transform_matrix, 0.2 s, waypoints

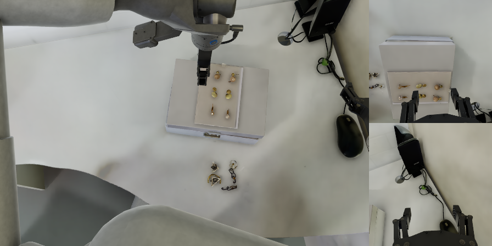R 474 -234 226, 82 10 -57, 12 -99 -1, 72. L 436 102 179, 1 0 -100, 96 27 1, 57. Camera 126 37 917, 23 8 -97, 32 -95 0
right matrix: 0.567 0.117 0.815 0.474 0.055 -0.993 0.104 -0.234 0.822 -0.014 -0.570 0.226; gripper: 0.072
left matrix: -0.272 0.962 0.005 0.436 0.962 0.272 0.004 0.102 0.003 0.006 -1.000 0.179; gripper: 0.057

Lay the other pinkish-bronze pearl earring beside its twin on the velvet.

left matrix: -0.272 0.962 0.004 0.420 0.962 0.272 0.002 0.142 0.001 0.005 -1.000 0.199; gripper: 0.072
